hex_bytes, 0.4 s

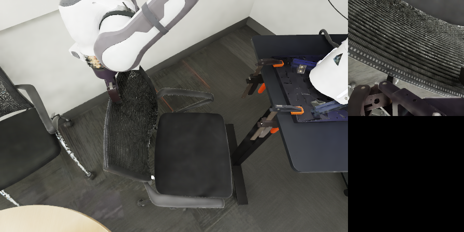R -208 584 420, 2 100 -2, 31 -2 -95, 88. Camera 755, 0 87 48, 100 0 0

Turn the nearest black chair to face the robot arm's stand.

8166FE7D97FC80691D000
